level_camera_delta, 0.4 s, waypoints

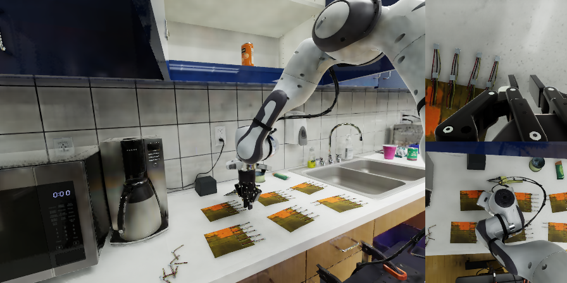R 135 385 707, 1 100 -3, 62 -3 -78, 20. Camera 424, -1 13 99, 100 5 0

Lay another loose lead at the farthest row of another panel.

R365493405503492501499
